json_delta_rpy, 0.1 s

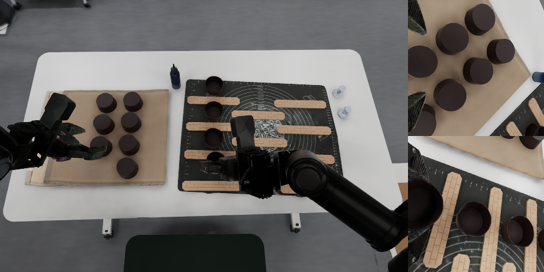R 396 -56 54, 38 34 -86, 23 -94 -26, 61. L 457 292 80, 40 -32 -86, -61 -79 1, 79. Camera 152 -1 854, 38 -3 -93, -2 -100 2

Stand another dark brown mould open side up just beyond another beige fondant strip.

{"right": {"position": {"x": -1.7, "y": 2.0, "z": -1.1}, "rotation": {"roll": -0.8, "pitch": -0.4, "yaw": 0.6}, "grip": 0.54}, "left": {"position": {"x": -0.1, "y": -0.5, "z": -0.5}, "rotation": {"roll": 0.1, "pitch": 0.1, "yaw": -0.1}, "grip": 0.85}}
